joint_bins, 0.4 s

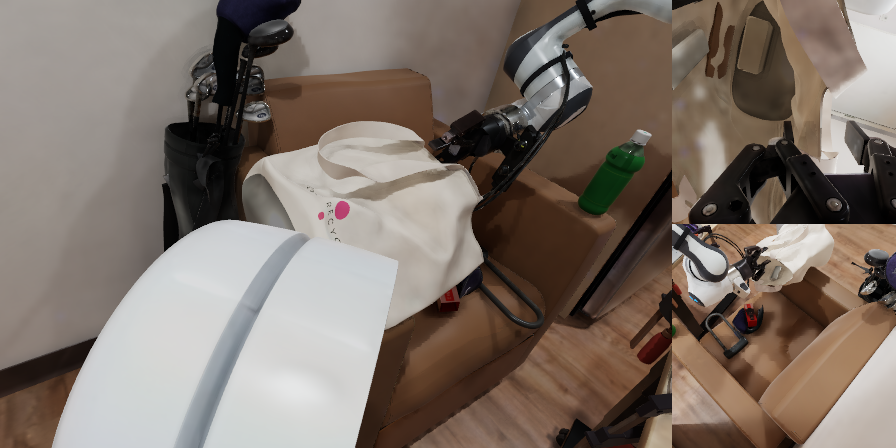R joints -49 49 35 -113 63 114 -74, 585 94 176, 20 97 -12, -25 17 95, 50. Camera 279 680 482, 53 -60 -60, -70 -71 9

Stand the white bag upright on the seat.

132 130 129 129 130 131 128 147
